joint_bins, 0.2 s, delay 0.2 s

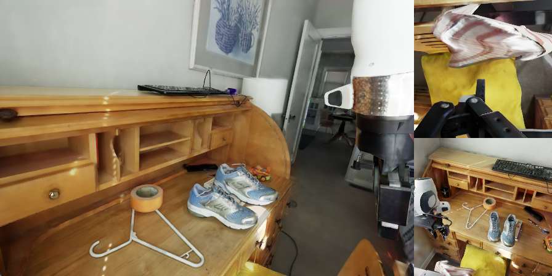R joints 6 -39 16 -153 4 101 19, 252 90 303, -22 -18 -96, 3 98 -19, 64. Camera 345 464 473, 52 -81 -26, -83 -56 9

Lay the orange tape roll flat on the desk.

113 154 135 138 107 160 149 160
